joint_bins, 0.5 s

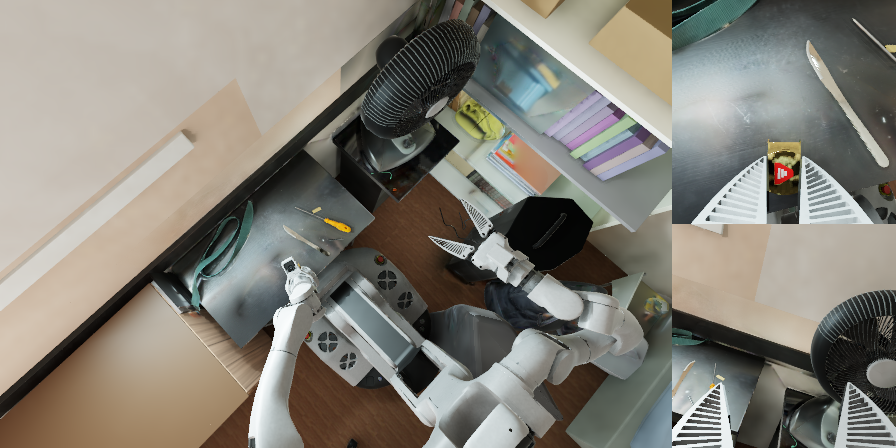R joints -132 -38 111 -167 124 -68 -25, 357 -333 346, 94 0 -33, 10 -95 30, 119. L joints -30 30 128 -98 -155 28 43, 579 66 51, 34 -8 -94, -24 -97 0, 31. Camera 415 35 1300, 15 -15 -98, -70 -71 0

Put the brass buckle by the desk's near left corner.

128 128 128 128 128 128 128 252 126 136 131 127 134 133 124 61
